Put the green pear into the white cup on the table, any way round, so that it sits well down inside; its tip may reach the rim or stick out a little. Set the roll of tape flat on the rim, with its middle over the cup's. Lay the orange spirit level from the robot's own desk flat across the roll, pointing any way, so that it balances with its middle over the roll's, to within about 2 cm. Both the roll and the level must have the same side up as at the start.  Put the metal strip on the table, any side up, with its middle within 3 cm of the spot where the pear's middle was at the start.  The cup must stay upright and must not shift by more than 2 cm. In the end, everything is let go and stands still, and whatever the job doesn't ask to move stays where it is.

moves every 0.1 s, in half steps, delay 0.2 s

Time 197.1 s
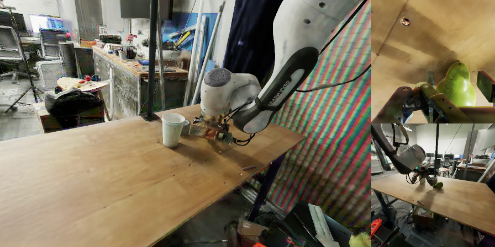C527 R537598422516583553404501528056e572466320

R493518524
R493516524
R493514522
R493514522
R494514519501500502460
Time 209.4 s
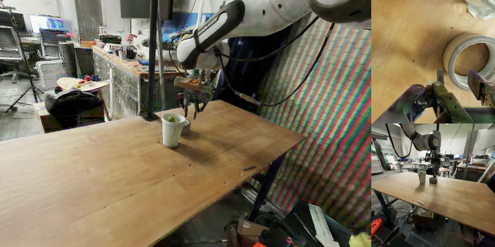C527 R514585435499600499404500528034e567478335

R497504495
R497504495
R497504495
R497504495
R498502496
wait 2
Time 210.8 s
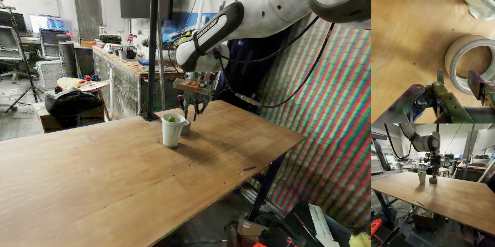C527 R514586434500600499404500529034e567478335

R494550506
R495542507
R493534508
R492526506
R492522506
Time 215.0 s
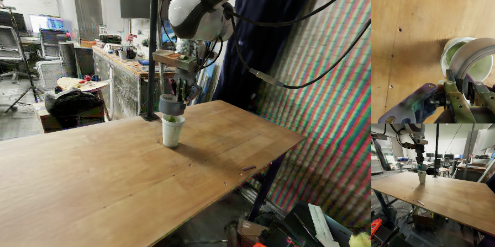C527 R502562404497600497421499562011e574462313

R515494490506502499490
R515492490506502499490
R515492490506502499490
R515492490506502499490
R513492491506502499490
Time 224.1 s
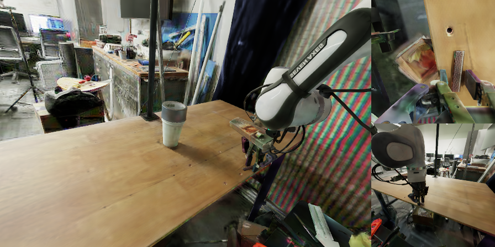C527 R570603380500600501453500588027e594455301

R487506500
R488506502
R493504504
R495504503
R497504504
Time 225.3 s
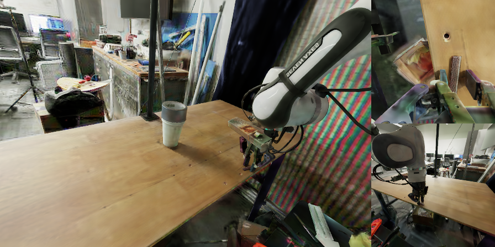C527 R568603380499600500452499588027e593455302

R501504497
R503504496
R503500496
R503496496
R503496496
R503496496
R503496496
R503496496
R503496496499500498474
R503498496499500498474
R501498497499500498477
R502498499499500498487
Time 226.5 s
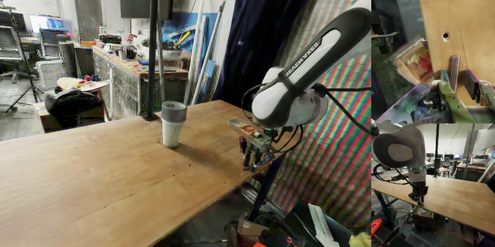C527 R568603380499600500452500588019e593455302

R502498499499500498489
R502498499499500498490
R502498499500500500490
hold
R500486500
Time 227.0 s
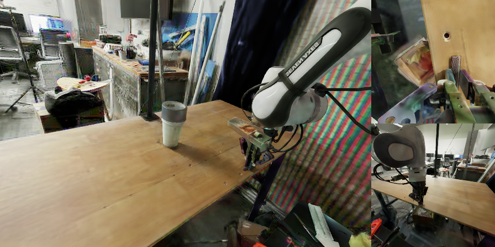C527 R568603380500600500451500587012e593455302

R500474500
R491462516500492500490
R479452534503484501490
R460454566504466503490
R443462589502450504490
R425474619501432502490
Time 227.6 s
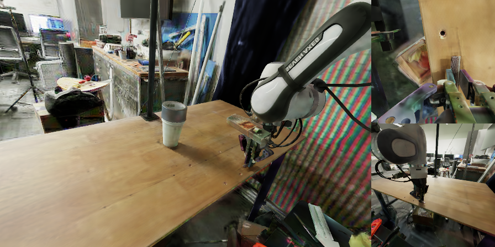C527 R567600383501600499448501585012e593455302

R411490644499422503490
R403502658498418501490
R401510663498416501490
R407516653497422499490
R415516642496428502490
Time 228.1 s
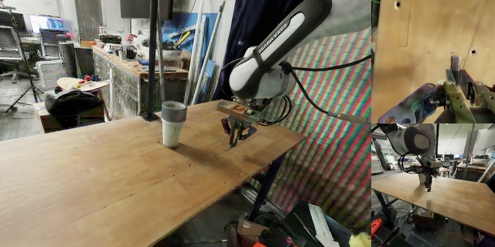C527 R554593403500600501417500555012e586459311

R431518622496440502490
R442520608497448504490
R456522587497460504490
R462526570498468505490
R470528550498476505490
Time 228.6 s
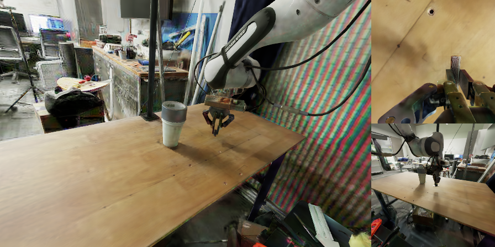C527 R542595423502600500402502520012e576468326

R476530535498482505490
R483528523499488507490
R486526516499492507490
R489518513499496507490
R489512513499496507490
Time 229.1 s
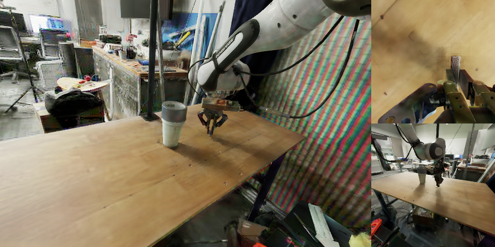C527 R538600431503600500400503506012e572475334

R489508513502498508490
R490504510502498508490
R490502510502498508490
R490502510502496508490
R490502510502496508514
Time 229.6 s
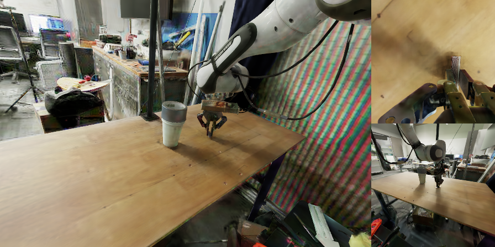C527 R538602432503600499400503506012e572476335

R492502511501498506514
R496504509502498504513
R497504506
R496502502
hold
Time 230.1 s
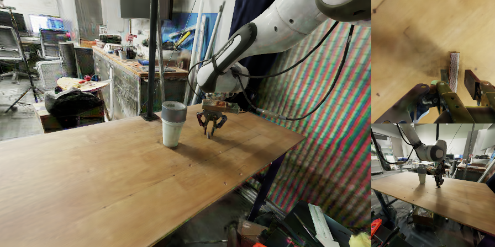C527 R537602433500600499400500505025e572476336

hold
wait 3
R505488493
R506476486
R509462466497496499536
R514452445496490497536
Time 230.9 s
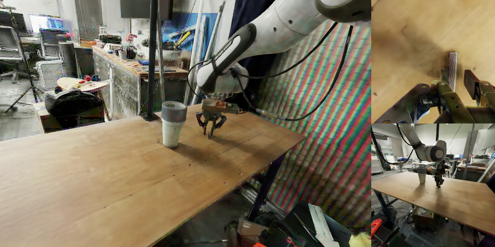C527 R537602433500600500400500504025e572476336

R522452400493476495533
R530456360489466492524
R538462324485456490515
R541466304485450488506
R546468292485446488500
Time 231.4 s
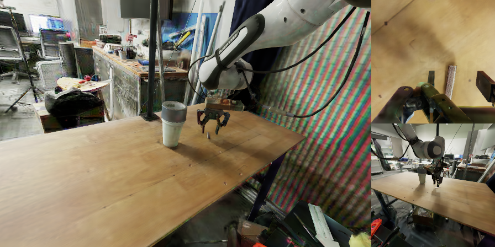C527 R537598424501600497400500493058e575471330

R549470289486444487500
R551472285486442487500
R555474283486442487500
R556480285486442487500
R558486288487442489500
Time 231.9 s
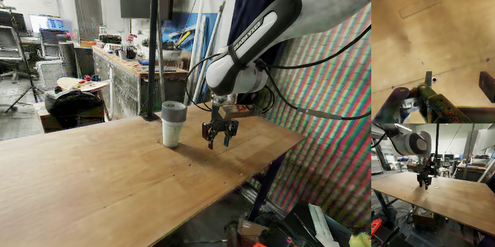C527 R542595391509599488409504459061e581460313

R558494293487442489500
R559502295489442488500
R557516304490442490500
R555528313490444490500
R553538339493450490500
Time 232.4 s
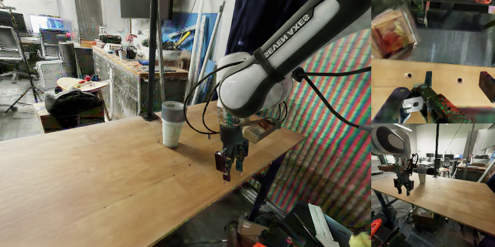C527 R548597355521596483430503428061e589455296

R549546361494454494500
R543548393498464496500
R536548415499470498500
R530540441500480500500
R526534459500486500500
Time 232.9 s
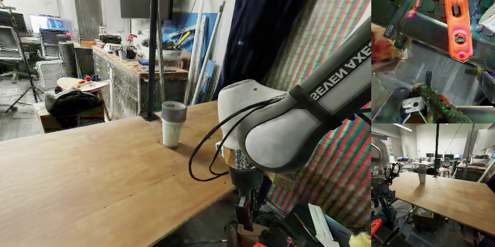C527 R554606327532593483454500411061e592454287

R521528475500492500500
R517524484
R511516492
R509510495
R510504497
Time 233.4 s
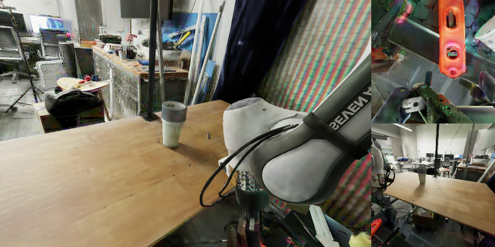C527 R557611321533593484460499408061e591454288

R508502498
R508502498
R508500498
R505500497
hold
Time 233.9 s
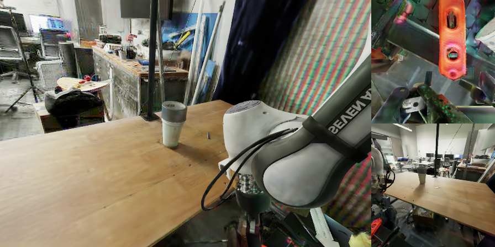C527 R558612320533593484461499408061e590454289

hold
R501496502
R501496502
R501496502
hold
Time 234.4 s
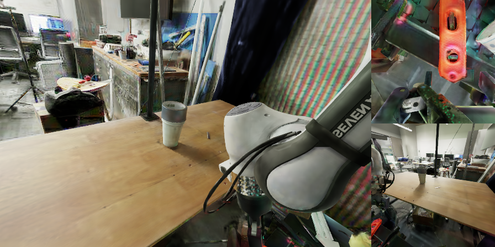C527 R558613320533593485462499408061e590454288

hold
hold
hold
hold
hold
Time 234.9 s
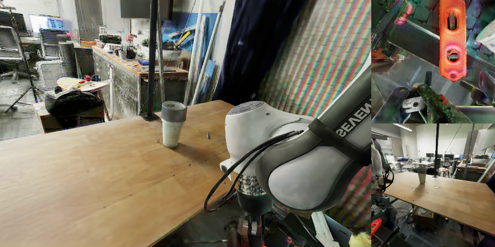C527 R558612320533593486461500408061e591454288

hold
R507510496
R511520492
R516532487
R519544485
R516548487
R511548492
R507542496
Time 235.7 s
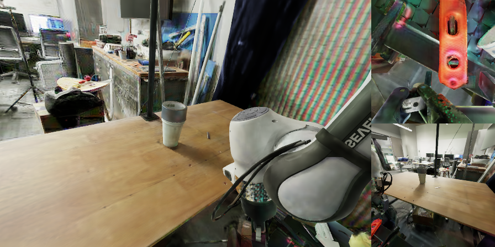C527 R561614319533593487461500408061e590454288

R504536500
R504530503
R502526504
R502522504
R500520504
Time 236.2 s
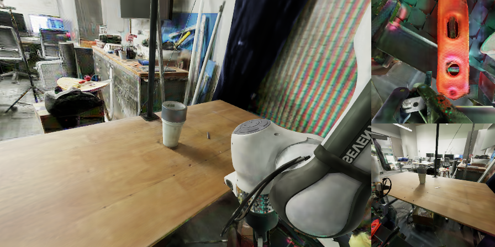C527 R562620317533593487462501408061e585455294

R500518504
R499514507
R499514507
R498512508
R498512508
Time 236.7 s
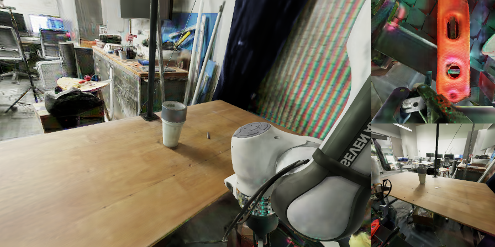C527 R563621316533593487462501408061e583455296

R497510506
R496508505499500498460
R496506502500498500460
R496502500500498500460
R498500496500498500460
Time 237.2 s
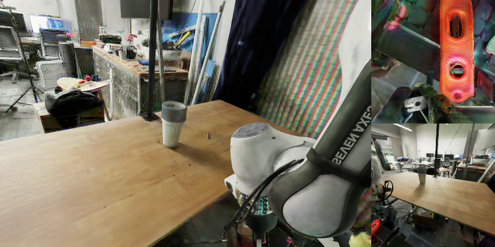C527 R563623317533593486461500408053e582456298

R498500496500500500460
R498500496500500500460
hold
hold
hold
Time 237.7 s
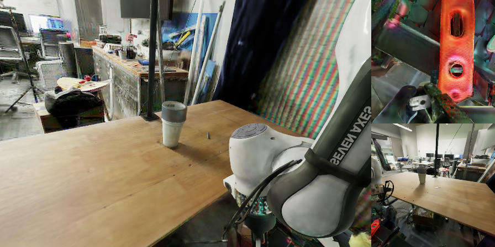C527 R563623317533593486462500408049e581456299

hold
R490498507
R479496516
R455482535
R440470550
R438432558499498498490
R440402561
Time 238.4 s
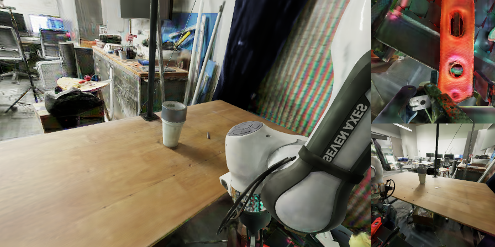C527 R559622320532594487461500408049e581456299

R435372573497488499490
R427350584498480501490
R417340591498472501490
R412340594498468501490
R410346595496468502490
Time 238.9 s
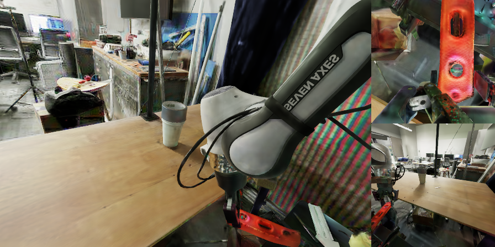C527 R547609333534593488463501407049e584455295

R410352595496466500490
R410358600497464499490
R410362604496464497490
R406370609495464496490
R401376612495464496490
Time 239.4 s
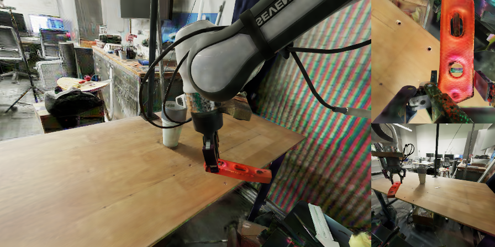C527 R528579354533594496483502402049e586455293

R397384618495462496490
R392388621494462494490
R389400627496462493490
R381410631496462493490
R382444628496464493490
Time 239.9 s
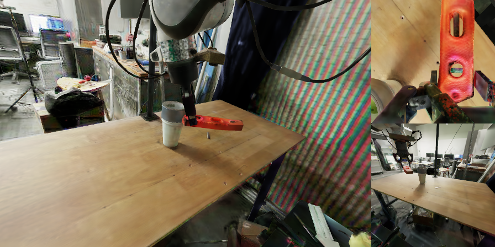C527 R510557375532595504504503400049e578458301

R383474625494468494490
R397504609494472494490
R410518595496476493490
R433522570496480493490
R449518550497484495490
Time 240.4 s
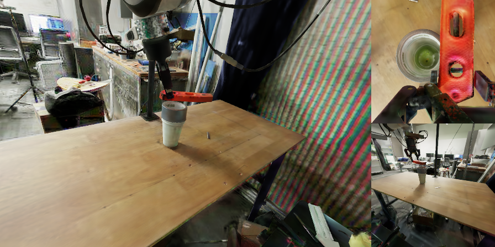C527 R490550398530595509522503402049e563468317

R467508527497488495490
R481500512500492496490
R490490503500492496490
R496484497500492496490
R500482496500494496490
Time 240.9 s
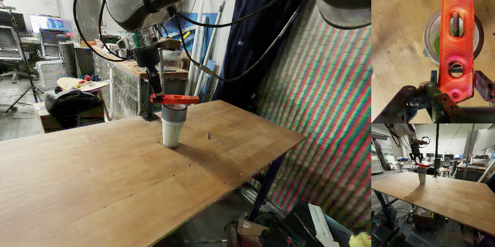C527 R483556406530595510527501404049e555478325

R500482496499494494490
R502484495499494494490
R502484495499494494490
R500488496500494496490
R501492497
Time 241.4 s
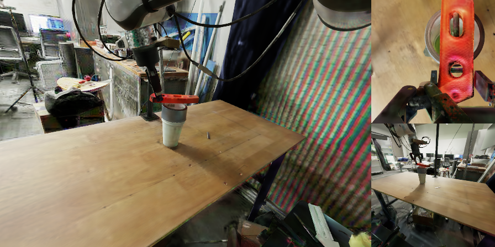C527 R482556406531595510528501404049e554478325

R503496501
R504498503
R504500503
hold
hold
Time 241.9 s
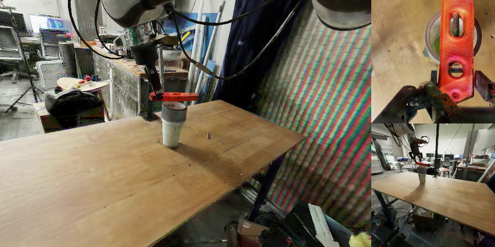C527 R482554406532594511530500405049e554478325

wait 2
R499508498
R499514498
R499520498
R499522498
R499522498
R497518499
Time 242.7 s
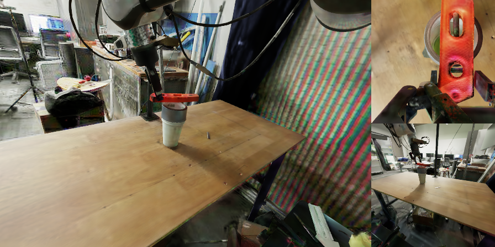C527 R483556406533594510530500405049e553479325

R497516499
R497514499
R499510498
R500508500
R500508500
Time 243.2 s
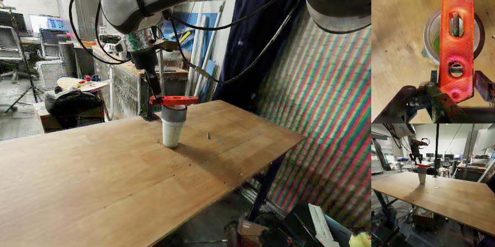C527 R482558406533594509530499405049e553480326

R500508500
R500508500504502503522
R502506499504502503522
R505502497503502501522
R504498495503502501514
R506496494500502500505
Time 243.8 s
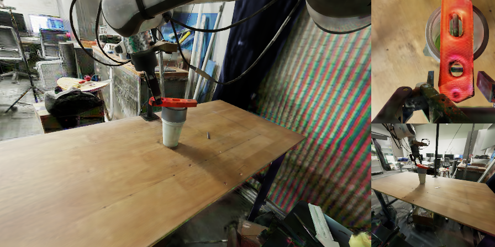C527 R482559406532594510530500405061e553480326

R504496495
R503496496
hold
hold
hold
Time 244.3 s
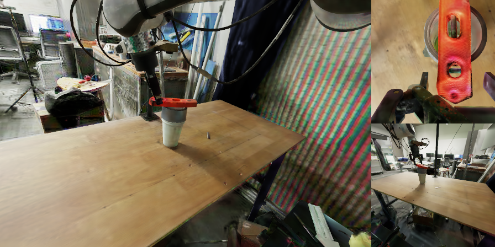C527 R482559406532594511530501405070e554478325

R506488494
R510472490
R515432481500500500513
R517398473500500500513
R515384469497500499510
R510384468
R500412475
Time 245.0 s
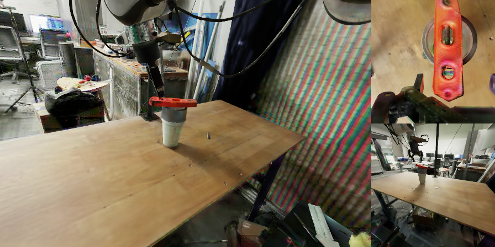C527 R484552405532594512529502404082e555476323

R493440483496496500500
R490472490494496501500
R490490494493496499500
R489498497493496499500
R489500497493496499500
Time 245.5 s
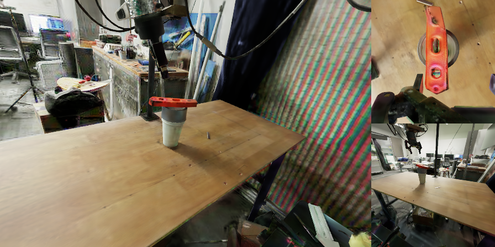C527 R486536401532594513528504404083e558472319

R487498498494496501500
R487498498494496501500
R486498499494498501500
R487500500
R488500504
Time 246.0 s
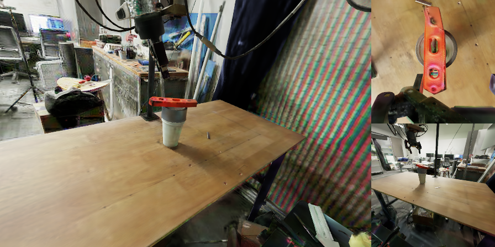C527 R487535401533594512529502404083e558472319

R493502504
hold
hold
hold
hold
